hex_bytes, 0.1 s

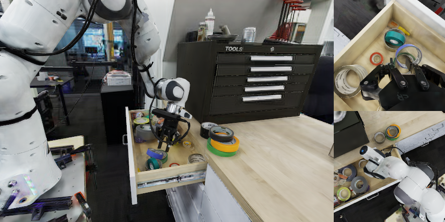R -9 453 668, -27 89 -37, -82 -1 58, 37. Camera 380, 1 36 93, 100 -2 0

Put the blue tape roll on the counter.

8037EA8667E38288038D0
